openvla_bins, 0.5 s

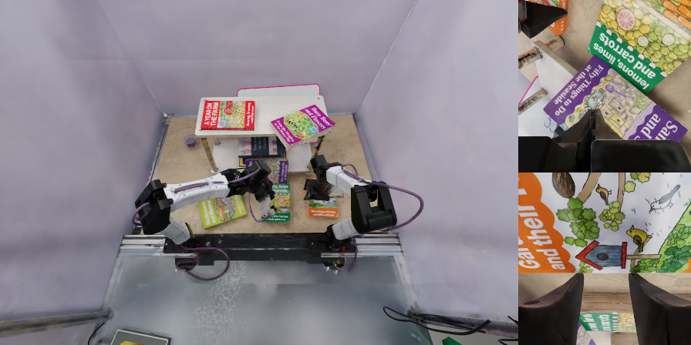R 227 101 1001, 1 45 89, -9 89 -45, 44. L 50 53 893, 59 24 77, -75 51 42, 0. Camera 952, -1 -49 -87

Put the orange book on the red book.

127 127 128 129 127 128 128 128 128 128 128 128 128 0
